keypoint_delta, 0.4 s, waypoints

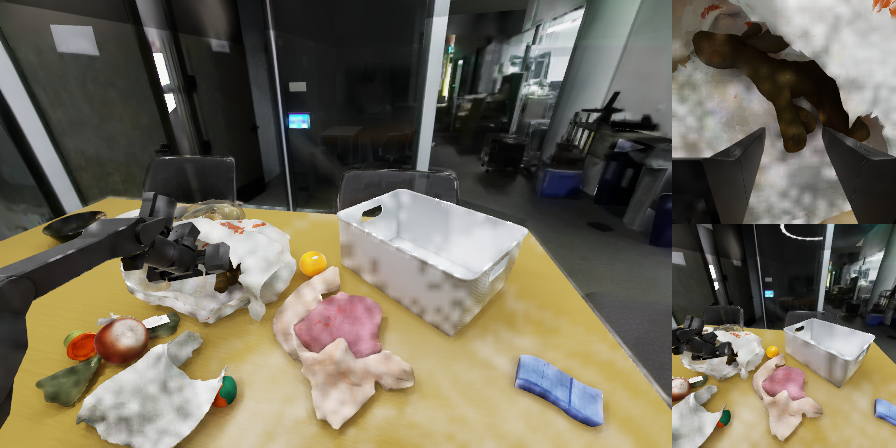R -317 402 538, 22 76 61, 97 -22 -7, 53. Camera 480, -1 46 89, 100 3 0

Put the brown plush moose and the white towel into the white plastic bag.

R492466478483504501517496499
